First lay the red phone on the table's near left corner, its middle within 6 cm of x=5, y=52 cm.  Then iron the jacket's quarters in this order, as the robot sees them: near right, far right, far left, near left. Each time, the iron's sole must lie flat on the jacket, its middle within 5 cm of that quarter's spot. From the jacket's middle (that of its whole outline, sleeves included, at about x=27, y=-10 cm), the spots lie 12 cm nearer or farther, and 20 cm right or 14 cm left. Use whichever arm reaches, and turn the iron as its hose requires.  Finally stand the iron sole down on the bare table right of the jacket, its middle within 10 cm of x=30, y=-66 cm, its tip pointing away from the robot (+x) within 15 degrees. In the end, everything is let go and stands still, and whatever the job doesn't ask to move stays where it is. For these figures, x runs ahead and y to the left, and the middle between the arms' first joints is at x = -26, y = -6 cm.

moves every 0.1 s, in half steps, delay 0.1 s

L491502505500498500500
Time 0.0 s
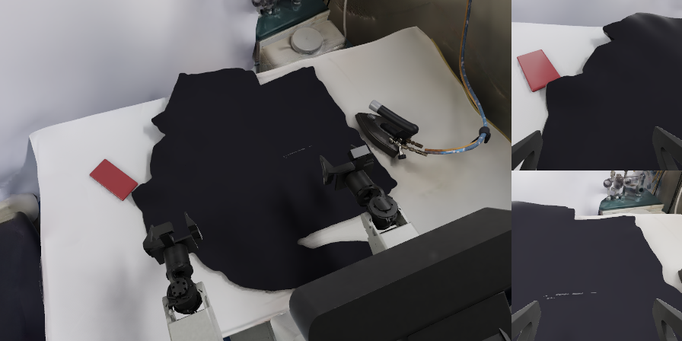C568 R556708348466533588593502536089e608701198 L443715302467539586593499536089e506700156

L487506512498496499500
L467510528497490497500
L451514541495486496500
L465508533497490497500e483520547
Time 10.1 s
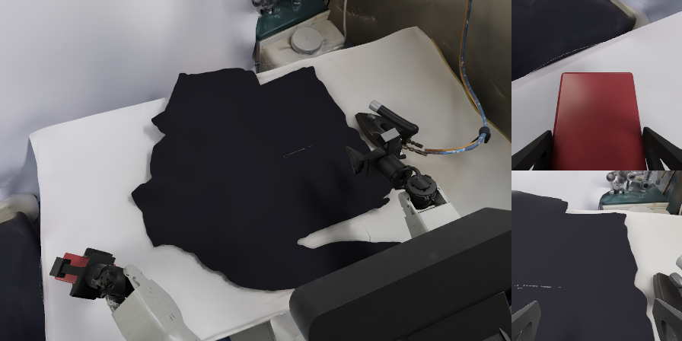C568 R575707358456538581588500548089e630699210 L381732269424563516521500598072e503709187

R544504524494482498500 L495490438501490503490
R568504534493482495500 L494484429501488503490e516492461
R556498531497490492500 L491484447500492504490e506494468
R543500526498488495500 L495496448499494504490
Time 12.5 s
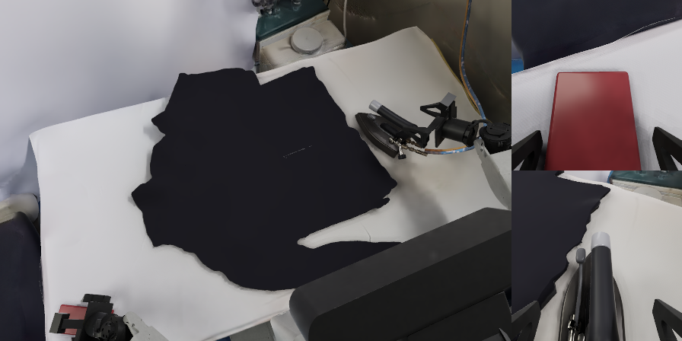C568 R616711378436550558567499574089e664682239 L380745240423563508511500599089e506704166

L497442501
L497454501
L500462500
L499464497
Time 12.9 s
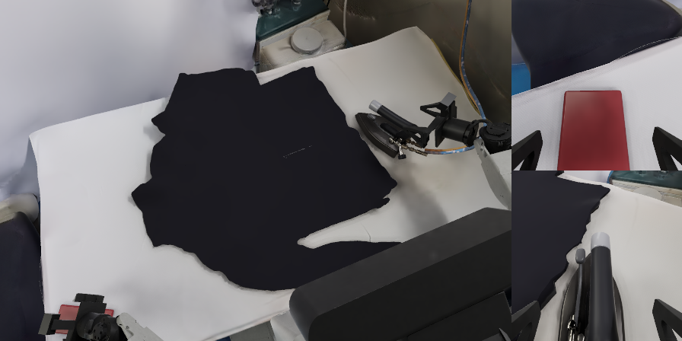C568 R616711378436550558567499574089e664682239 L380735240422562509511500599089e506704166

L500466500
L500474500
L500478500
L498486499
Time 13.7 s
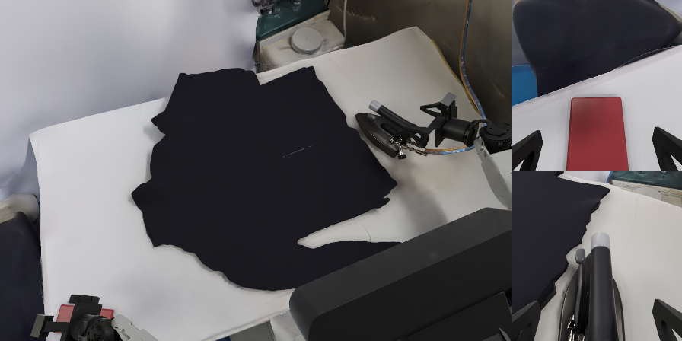C568 R616711378436550558567499574089e664682239 L380729239422563508511500599089e506704166

L500488500e508502512
L500492500
L499494502
L497492501
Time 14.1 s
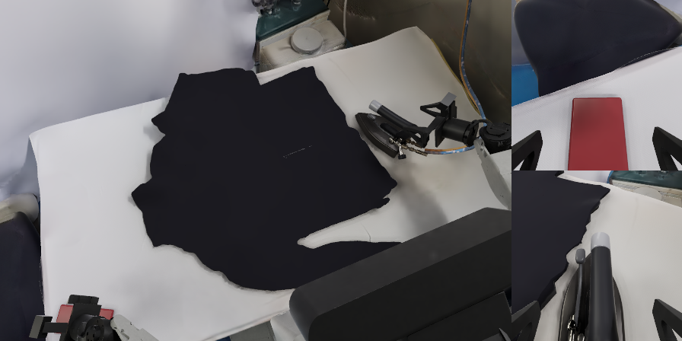C568 R616711378436550558567499574089e664682239 L380728239423563508510500599089e507704167

L497492501
L498494499
L499496497
hold
hold
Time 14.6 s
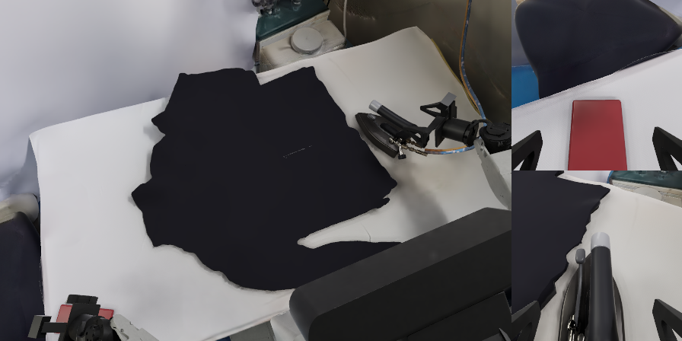C568 R616711378436550558567499574089e664682239 L380727239422562508510500600089e507704168

hold
R499506504
R497514507
R492534514
R490548520
R488554523498500499475
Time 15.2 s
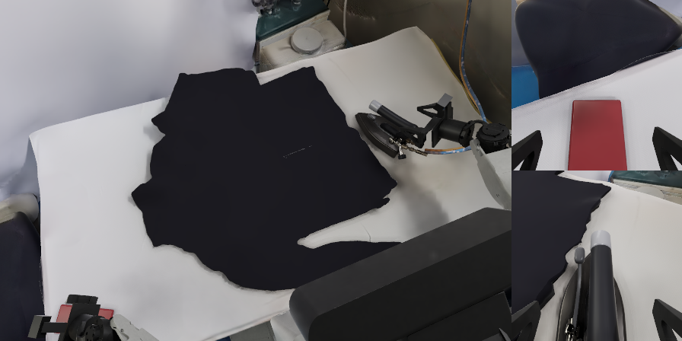C568 R614715379435550557566500575089e663683241 L380727239422562508510500600089e507704168

R488550523500502500475
R490534520502502501487
R491526512
R493520506
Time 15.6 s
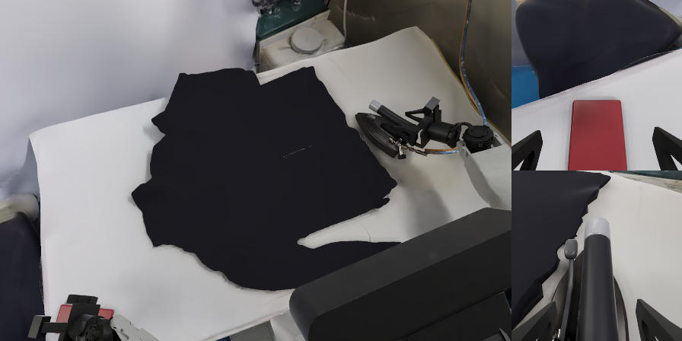C568 R612724383435550558567501575063e660686245 L380727239422562508510500600089e507704168

R495518507
R499510504501500498460
R499504502499500497460
R500500500501500498460
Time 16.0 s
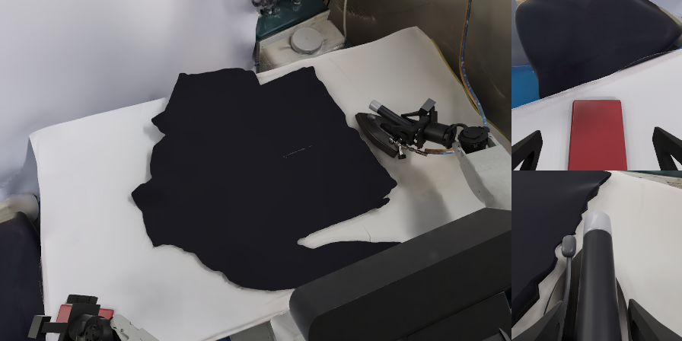C568 R611727384435550558567500574042e659686246 L380727239422562508510500600089e507704168

R500500500500500500468
R500504500500500500468
R500502500500500500468
R500494500
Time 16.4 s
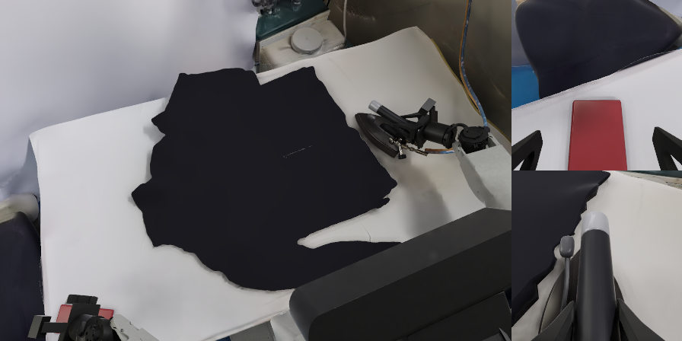C568 R611727384435550558567500574033e659686246 L380727239422562508510500600089e507704168

R500486500
R500468500
R500452500
R499436502
R497422507506498502490
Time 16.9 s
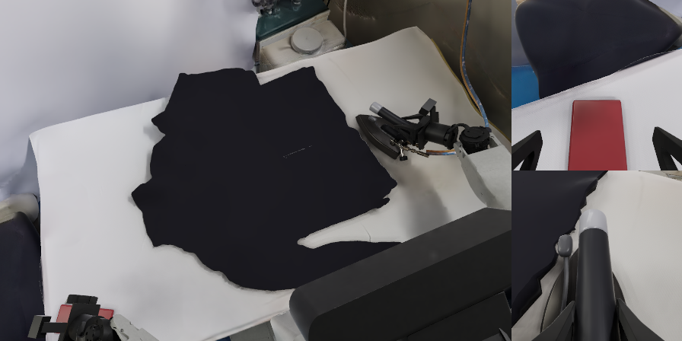C568 R612727382437553557568502573032e660686245 L380727239422562508510500600089e507704168

R492416514509496504490
R491414518513496505490
R488420523515496506490
R487426523516496509490
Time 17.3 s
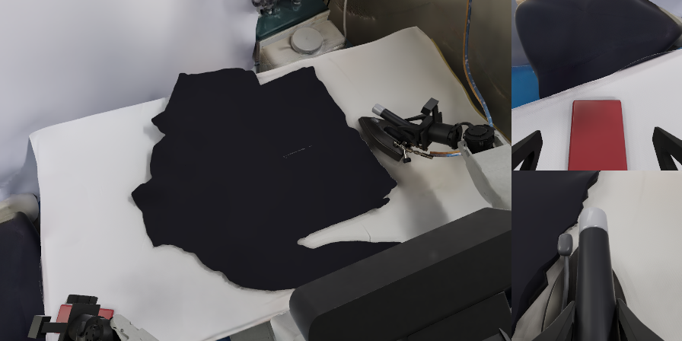C568 R613725380439557555569503573032e661685244 L380727239422562508510500600089e507704168

R488432523514496508490
R488432523514496508490
R488432523514496508490
R488432523516498509490
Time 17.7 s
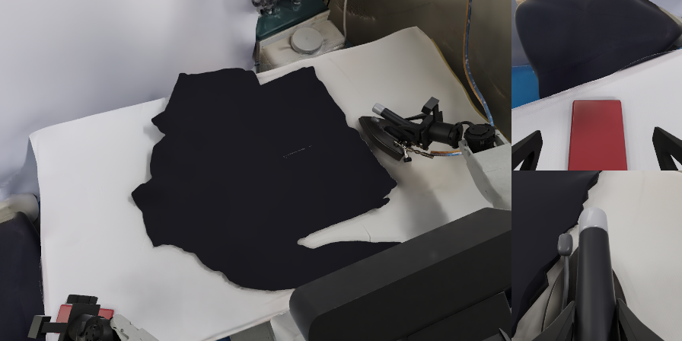C568 R613724380439557555568503573032e662684244 L380727239422562508510500600089e507704168

R489442522514498508490
R491460516509498504490
R497484507
hold
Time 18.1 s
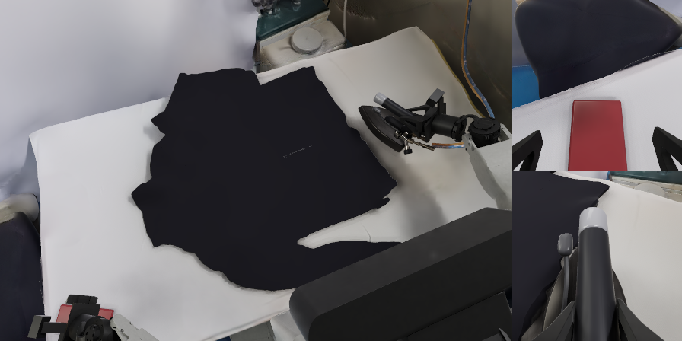C568 R612715384436551557567501574032e662684245 L380727239422562508510500600089e507704168

R501504498
R501504498
R493504491494498500490
R486504486490494498490
R466502471492482499490
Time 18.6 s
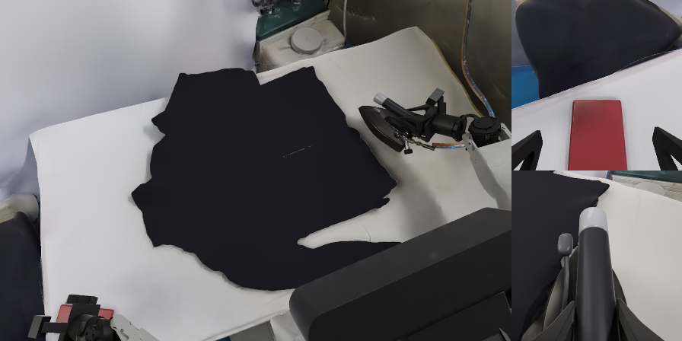C568 R612716383437553556567502574032e662683246 L380727239422562508510500600089e507704168

R449496460496474500490
R439494452499466502490 L501490503
R438494450500462500490 L501480503
R446498452500460500490 L508460523500508500500
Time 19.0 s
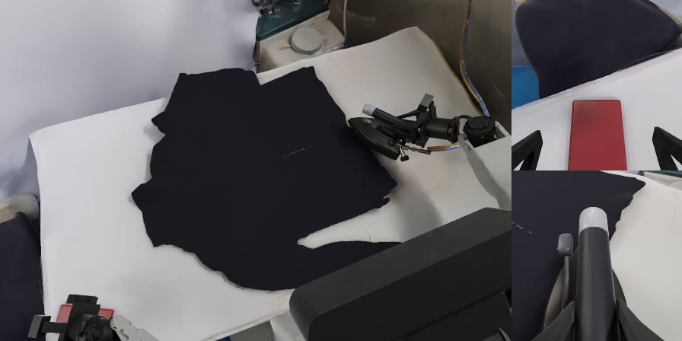C568 R603716375427554542553504585032e666680247 L380726239422562508510500599089e507704168

R452498457501462498490 L515448543502514501500
R472496478500478500490 L510462534502510501500
R480496486500482500490 L514476545502516501500
R474496483500478500490 L522484558500522500500
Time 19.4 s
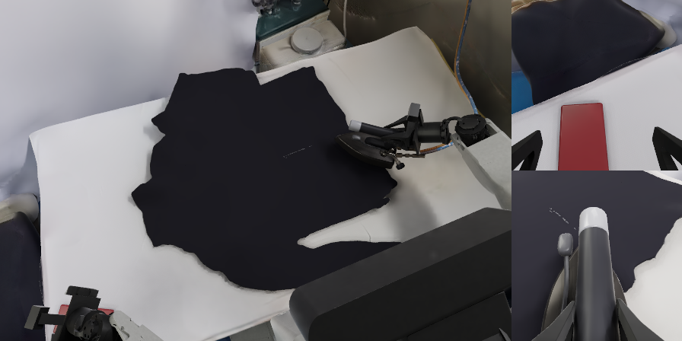C568 R594716368420554525532504595032e669676251 L382718245423562513517500599089e506705168

R470498477498474499490 L524482563502524501500
R466498471497472501490 L522480563501526503500
R466498471497472501490 L523482565499528502500
R474498479498478499490 L517486550499524502500
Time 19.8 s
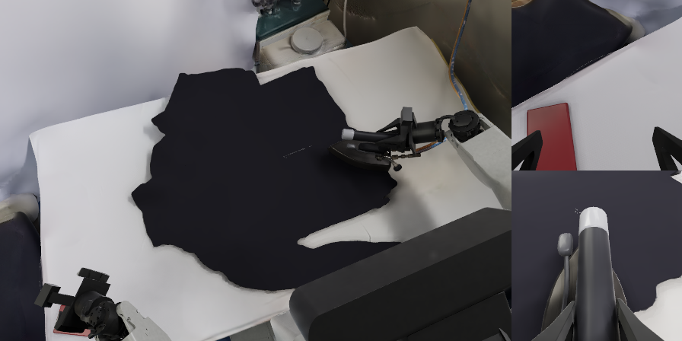C568 R588715363416554510515504599032e670674256 L388715258426562526533499594089e501705166

R470498477498476499490 L519484555502524501500e448494473
R465498473500472500490 L525484562500528500500
R472496478497478501490 L517486548499524502500
R469496475496478500490 L516484547501526503500
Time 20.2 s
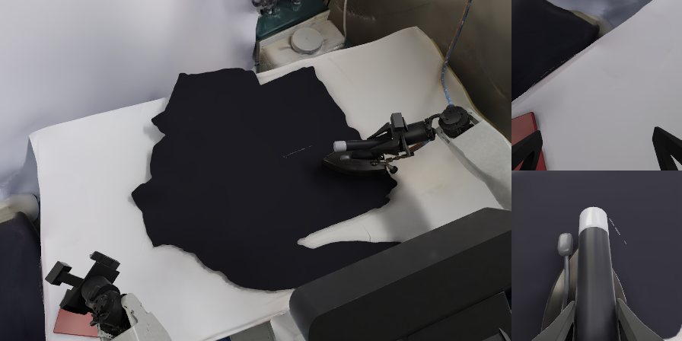C568 R582716357416554495496503600032e670673261 L393713269432562539549499587089e492704162

R462498470496472500490 L522486558502530501500
R468498477497478501490 L515490543499522502500e422482469
R464494471496478500490 L515488543499522502500e408476465
R456498465497474501490 L520484553499530502500
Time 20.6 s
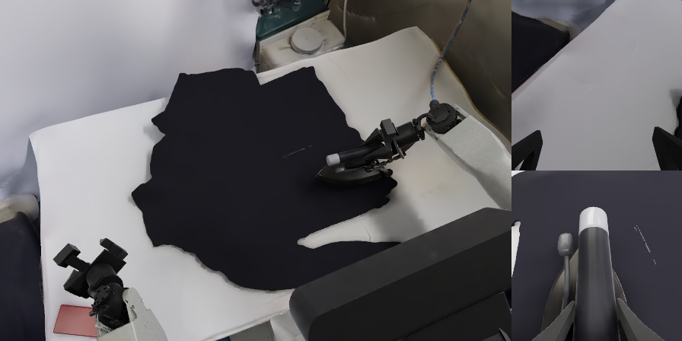C568 R576715351419554479478503597032e669672267 L397710279439561551563497578089e481702159

R462498470496480500490 L513490538499524502500
R458500466493484501490 L514494534499520502500e426474481
R453512462496486500490 L522496543500524500500e412468482
R453516462496488500490 L521492545499526502500e407464484
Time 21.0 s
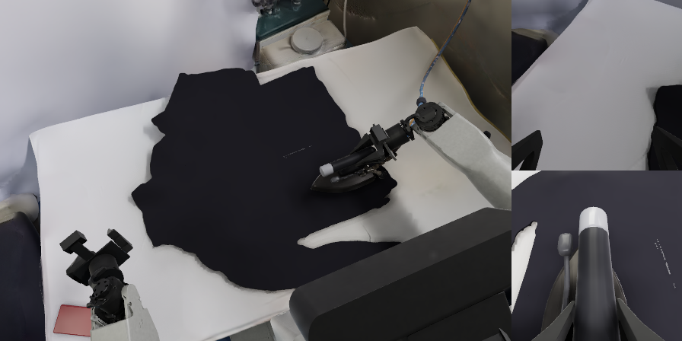C568 R569716346423555468463502593032e667673270 L402709287448561560574497567089e468698155

R460526465493494501490 L518486546500528504500
R469540470493500501490 L524488553501532503500
R481544484494502500490 L536490562502538501500e396456508
R490536487491502501490 L530488559501536503500e385448512
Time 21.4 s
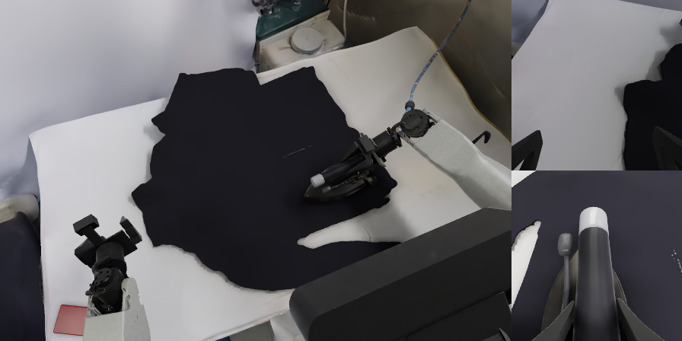C568 R563721341425556465458501591032e664676271 L408708296462561570587497550089e452691154

R494528489491502501490 L531486562501538503500e385442519
R492524493493502501490 L532486565501540503500e391446530
R492528493494504500490 L533486563501540503500
R495534491493504497490 L528486559500536504500
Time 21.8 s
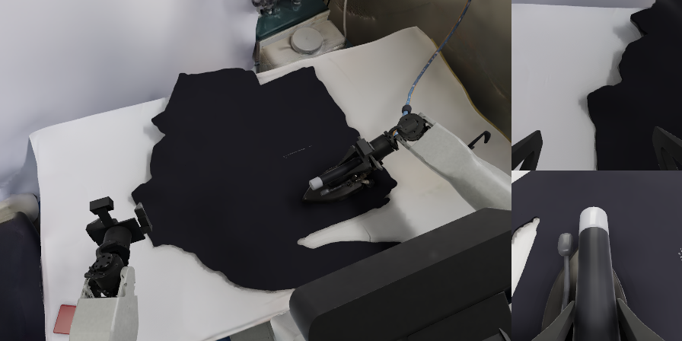C568 R563723340424554464457501590032e662678270 L417707308481560578597497526089e434683157

R497532492493504497490 L527486556501534503500
R497530492493504497490 L532486556503534503500e427458548
R496530490495504496490 L530486555503534503500e430458552
R497530490495504496490 L527486556503536503500
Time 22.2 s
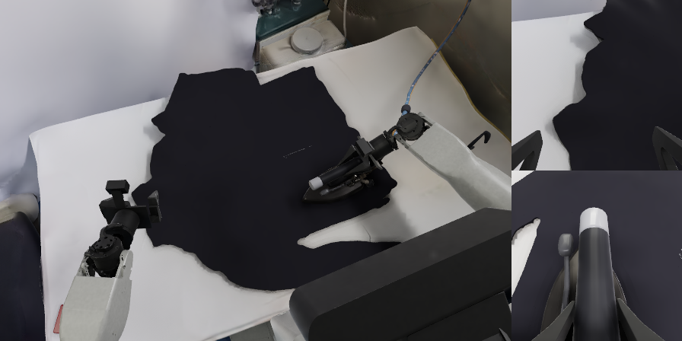C568 R563724341424554463457502590032e662678271 L426706318502560580600496500089e421677166

R497530490495504496490 L525484557503534503500
R497530490495506496490 L526482560505532504500
R497528492495504496490 L533486556503534503500
R497526492495504496490 L535488557504534501500
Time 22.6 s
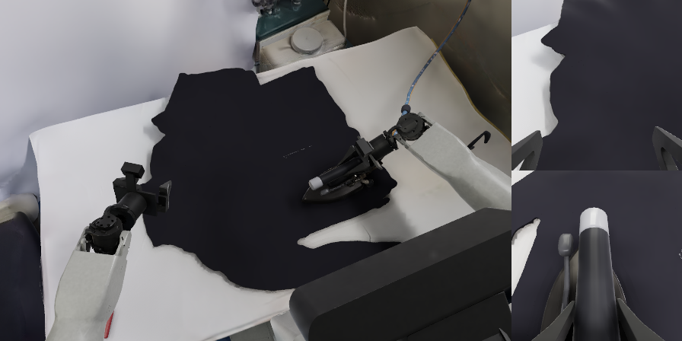C568 R563724341424554463457502590032e662678271 L435706328522559577597497475089e413673177

R497514492497504497490 L536486560504536501500
R499504493497504497490 L538486562504536501500
R496476500497504497490 L543486565506536502500
R493450506 L549486567506538500500
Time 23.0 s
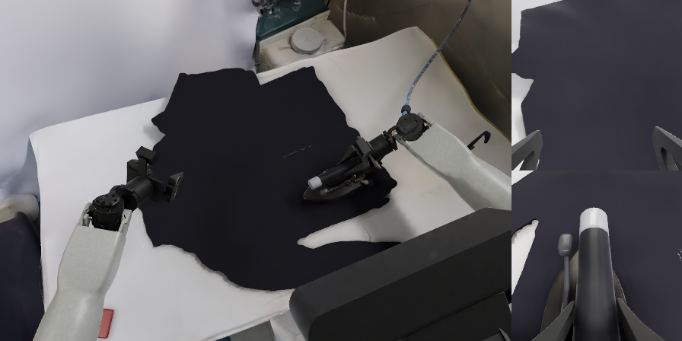C568 R562724341424554464459503591032e662678271 L443706336539559570588498453089e410672189

R496452505 L532486549504526500500e501506567
R486452531497500503490 L525486546504520501500e503506562
R476456555497502503490 L530490544504522501500
R470456570499504504490 L535500537500522500500
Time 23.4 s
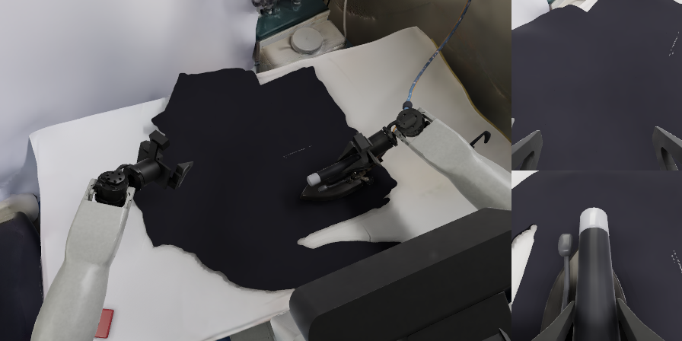C568 R561720343425556464460505591032e661678273 L450704345551559563578499438089e410673202

R467460577500506506490 L537492543503522499500
R466468575498504506490 L536490545504524500500
R470478570497504503490 L533492548504522500500
R469478572 L536490549503522499500
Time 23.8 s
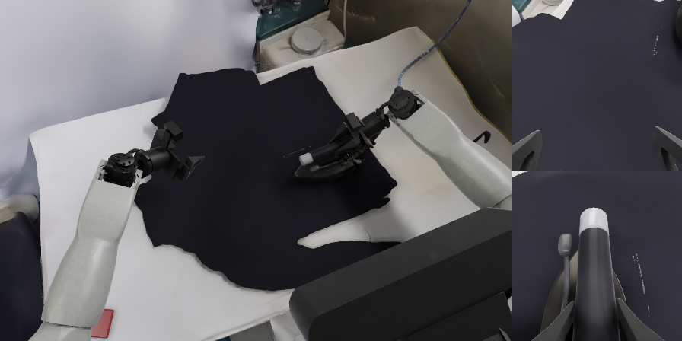C568 R556718357424556468463504593032e653680282 L458705351561558553566499425089e412674214

R468472575499504504490 L543494548502524501500
R467470577499506504490e455494558 L543494548502524501500
R466466579498506506490e457490560 L545490550503524499500
R467466577498504506490 L546492553503524499500
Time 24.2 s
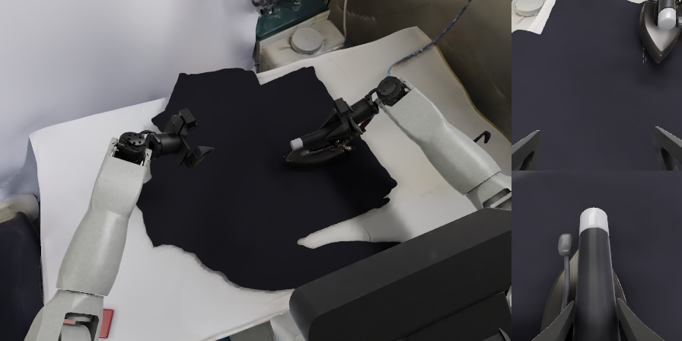C568 R550720370423556470466504594032e643682291 L466706359569558542553499415089e415673228

R471464577498504506490 L548494553504522500500
R468468580500504504490 L555496552503522499500
R467472577 L560498550503524499500
R468474574498502506490 L558498549502522501500
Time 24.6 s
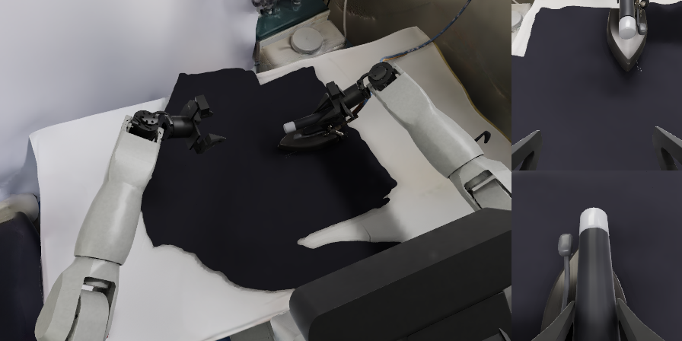C568 R545720384423557472469504595032e634681301 L475706367575558531538499408089e422673242

R473486558498502506490 L562498549503512499500e553504566
R477496540498500506490e466484536 L565502548e554508554
R483506527e473484530 L566508539501504498500
R491500518496500505490 L569518532
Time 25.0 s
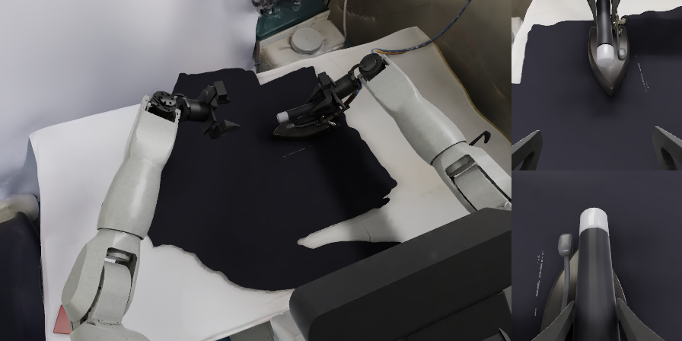C568 R541723393422556472469504595032e625679308 L487705377578557526531501405089e431672255

R498498516 L566514535
R498504510 L561512531
R500502506 L540504523
R501506507 L532504517
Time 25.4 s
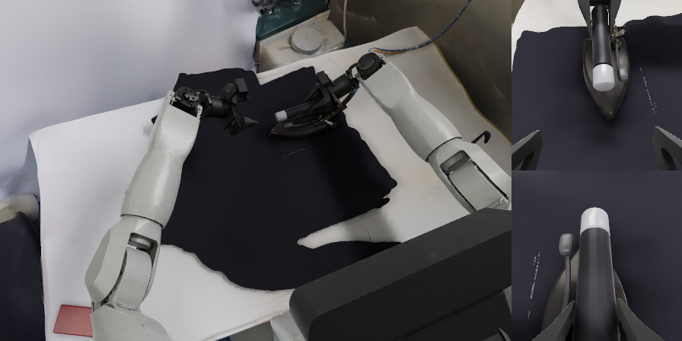C568 R540724394421554471468504595032e622679310 L499709382578557524530500405089e439674261

R504510506 L527508513
R504512506e506492507 L525510512
R506514507e508490507 L526508510
R505514509 L522506509
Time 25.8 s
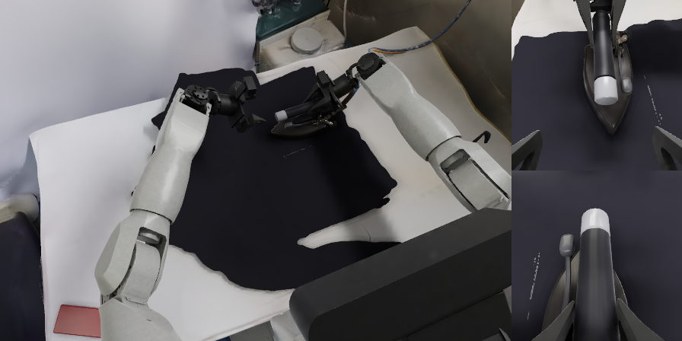C568 R540724394421553470467504594032e622678310 L504711384578557524530500405089e442674264

R506516507 L516504509
R507516505 L507504505
R506518507 L507504505
R508524507 L509506506
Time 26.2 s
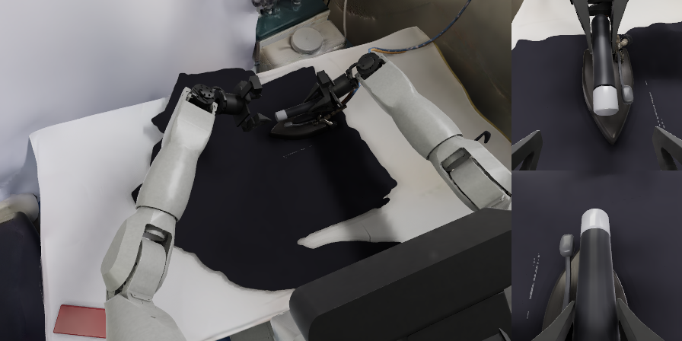C568 R540724394420553470467504594032e623677311 L507712385578557524530500405089e445674265

R507526505 L512506507
R505526504 L513504505
R505526504500504496490 L509502504
R505524504500504496490
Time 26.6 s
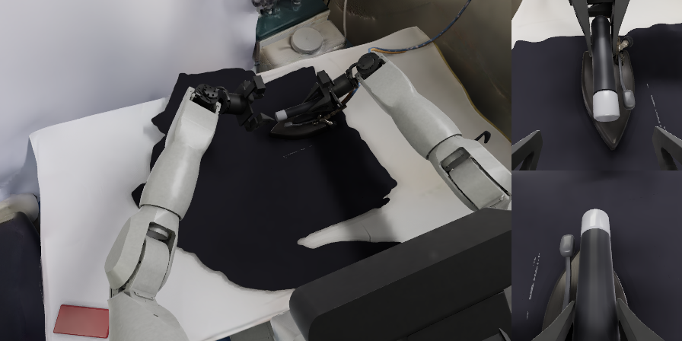C568 R540724394420552470467504594032e622677311 L510712386578557524530500405089e446674266

R505524504500504496490 L497502503
R505524504500504494490 L495500502
R505524504500504494490
R505524504500506494490 Le505506498
R505524504500506496490 Le505506498
R507526505500506496490
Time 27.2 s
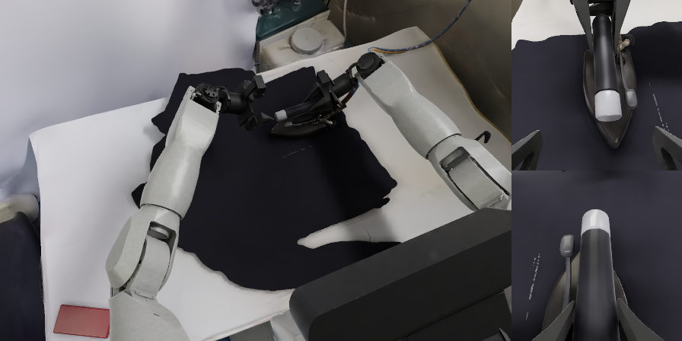C568 R540724394420552469466504594032e622677311 L509712387577558525530501405089e447674267

R507526505500506494490 L503502497
R507526505500506494490 L503502497
R507526505500506496490
R509526506500506496490
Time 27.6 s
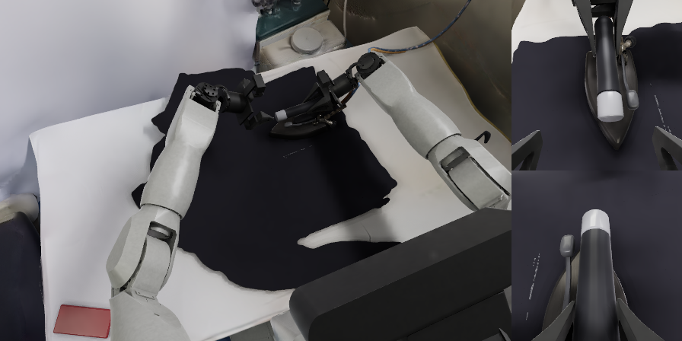C568 R540724394420552469466504594032e622677311 L509712387578558525530501405089e447674267

R507526505500506494490
R505524504500504494490
R507526505500506496490
R507526505500506496490
R505524504500504494490 L506502500
R505524504500504494490 L514504501
R507524505500506496490 L533510503500498500500
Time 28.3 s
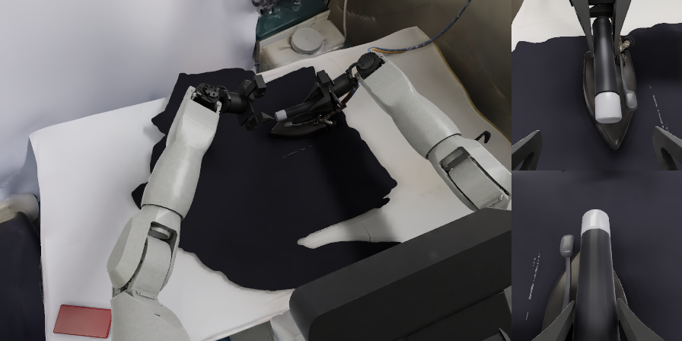C568 R540724394420552469466504594032e622677311 L510712387578558525530501405089e448675267

R505524504500506496490 L550516505
R506526502500506496490 L562524506500496500500
R506524502500506496490 L567530505
R507526503500506494490 L560534507
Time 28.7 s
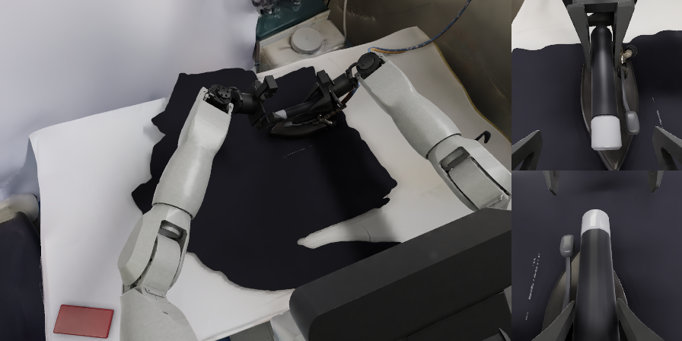C568 R540724394420552470467504594032e622677311 L519715388578557527532501405089e452676268

R509528504500506494490 L550534509
R509528504500506494490 L534524512
R507528503500504494490 L524518510
R507528503500504494490e507494503 L514512508
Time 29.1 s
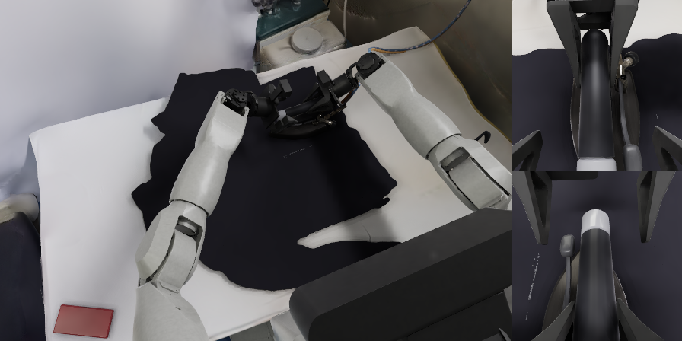C568 R540724394420552470467504594032e622677311 L528720389578557526532500405089e459678270

R507526503500506496490e510494502 L510512506
R509524506500506494490 L505506504502498501460
R507528503500504494490 L501502503502498501460
R507528503500504494490 L497502501500500500460
